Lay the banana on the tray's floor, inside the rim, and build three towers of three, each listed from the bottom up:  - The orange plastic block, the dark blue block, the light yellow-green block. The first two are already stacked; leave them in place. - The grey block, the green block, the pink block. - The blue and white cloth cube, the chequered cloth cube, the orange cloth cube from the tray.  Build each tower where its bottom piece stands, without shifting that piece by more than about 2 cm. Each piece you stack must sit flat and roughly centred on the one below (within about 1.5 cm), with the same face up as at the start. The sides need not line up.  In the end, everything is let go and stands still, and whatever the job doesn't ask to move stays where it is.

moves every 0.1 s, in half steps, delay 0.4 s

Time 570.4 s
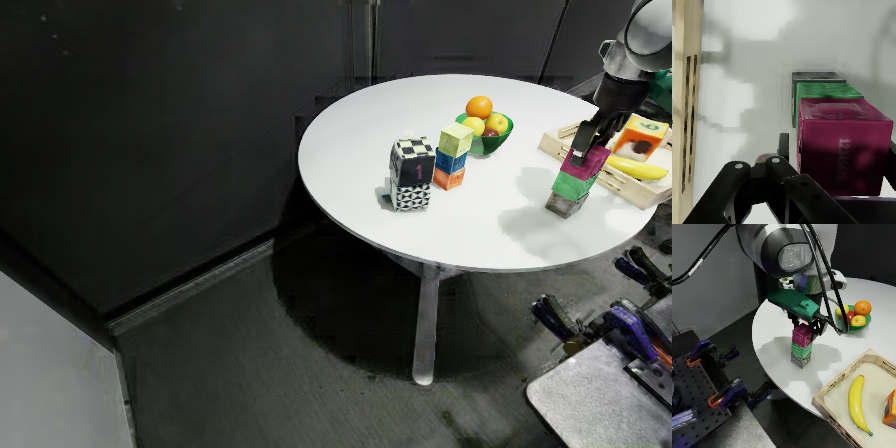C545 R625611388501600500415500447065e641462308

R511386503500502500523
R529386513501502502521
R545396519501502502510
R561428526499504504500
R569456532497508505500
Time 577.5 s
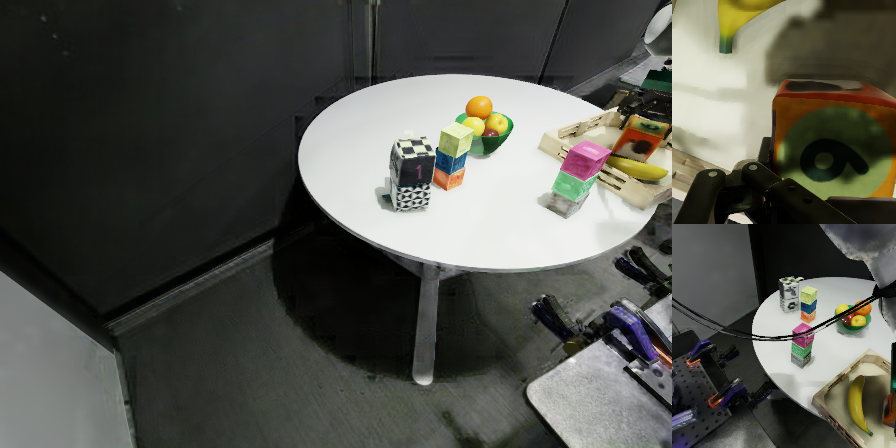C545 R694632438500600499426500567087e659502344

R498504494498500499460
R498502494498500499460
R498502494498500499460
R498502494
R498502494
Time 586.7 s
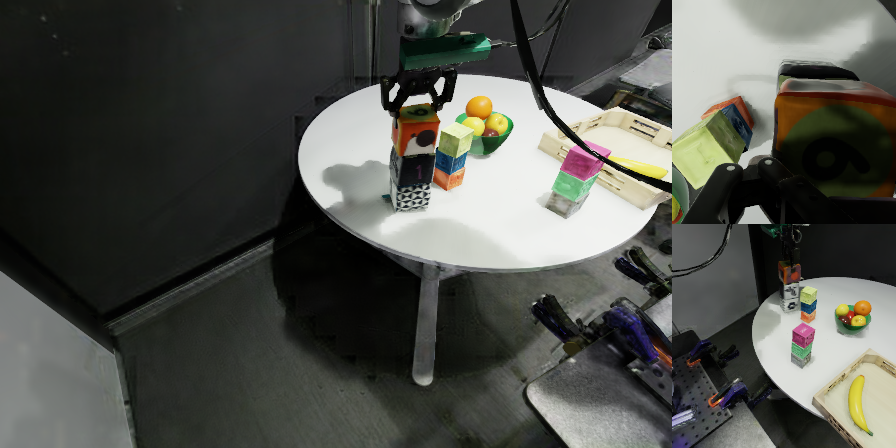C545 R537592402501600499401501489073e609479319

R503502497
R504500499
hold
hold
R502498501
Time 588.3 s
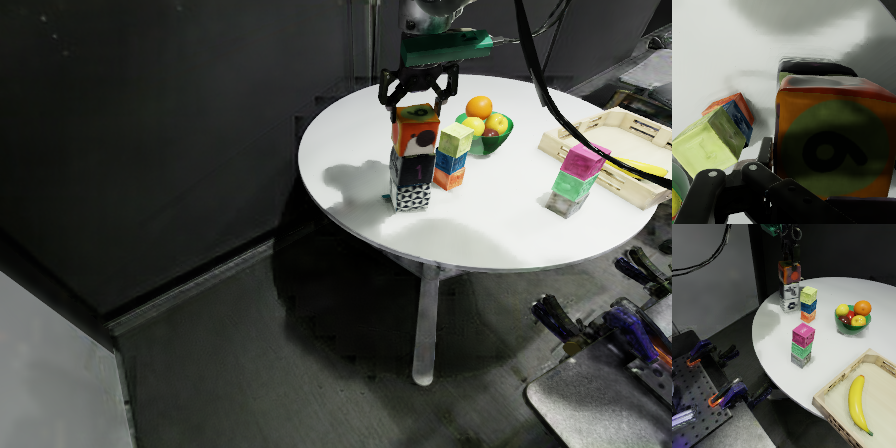C545 R537588403500600501401500489088e611477317

R497462490494500500500
R497480490494500500500
R495492491494500500500
R495496491494500500500
R495496491494500500500
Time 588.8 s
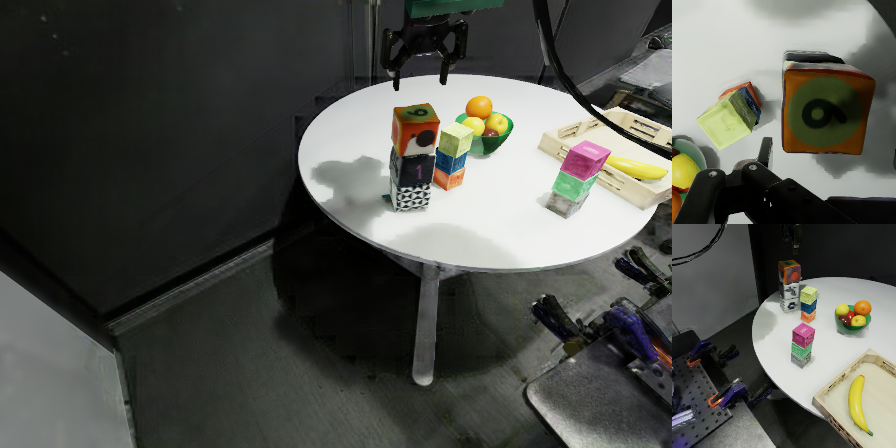C545 R538573403500600502401501490088e613473314

R495496491494500500500
R493496491
R492498494
R491500496
R494502500
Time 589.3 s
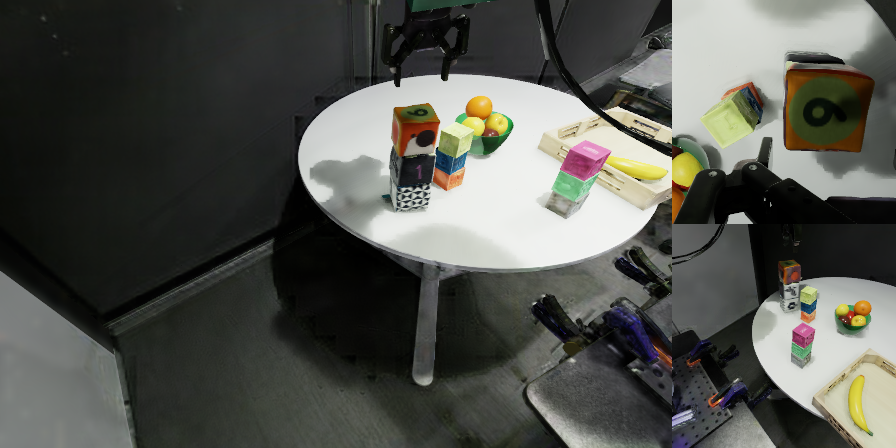C545 R539572403501600501401501490088e613472313

R496504501
R497504503
R499504502
R499504502
hold
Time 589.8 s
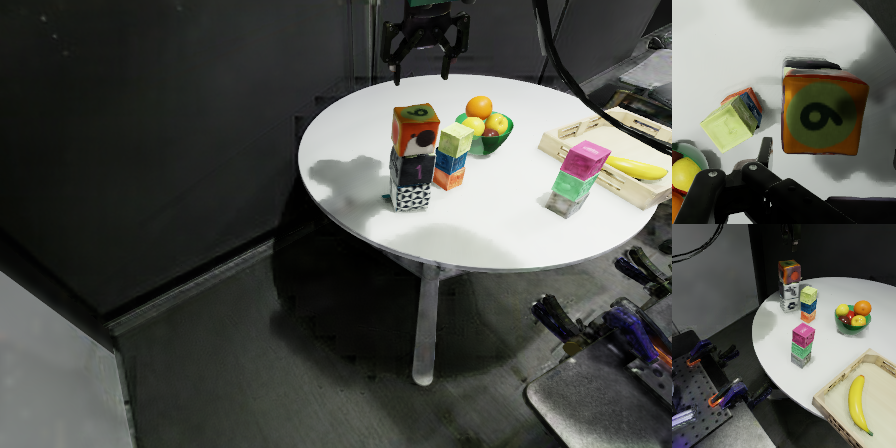C545 R538571402501600499400501490087e613472313

hold
hold
hold
hold
hold
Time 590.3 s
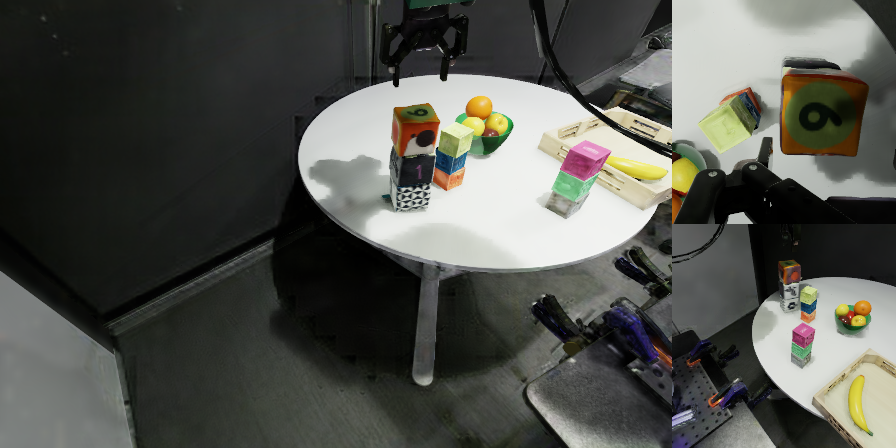C545 R537572402501600499401501490087e613473314

hold
hold
hold
hold
hold
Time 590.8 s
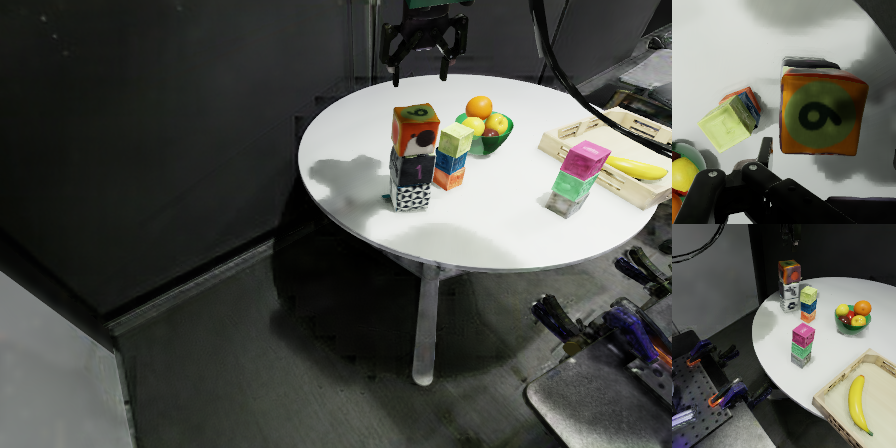C545 R537572402501600499401501490087e613473314

hold
hold
hold
hold
hold
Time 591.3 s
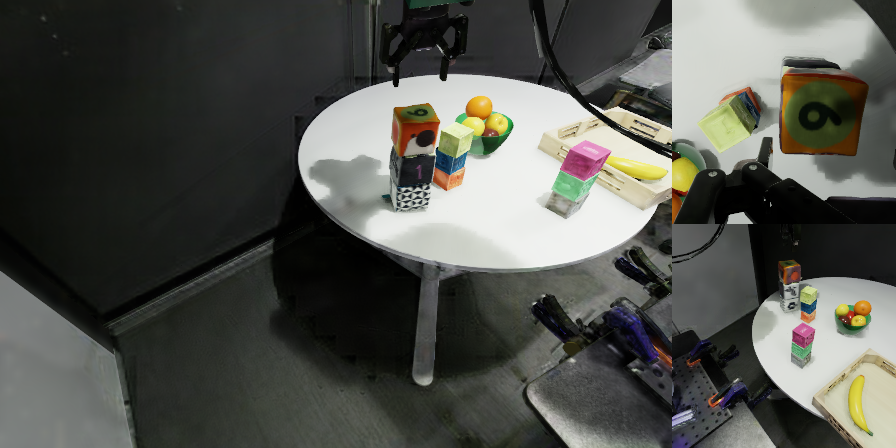C545 R537572402501600499401501490087e613473314

done
